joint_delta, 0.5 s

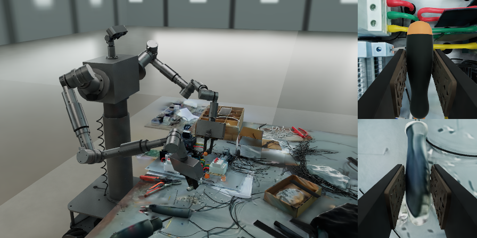R joints 121 -82 -78 -77 42 95 -55, 545 -344 60, 18 30 -93, 90 -43 4, 23. L joints 19 103 -49 -52 -63 76 36, 528 -42 92, -2 -34 -94, -100 9 -1, 23. Camera 937 -1615 865, -32 88 -34, 94 34 0

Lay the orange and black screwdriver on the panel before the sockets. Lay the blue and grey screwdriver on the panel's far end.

R730402581776312406398493 L500500500500500500500493
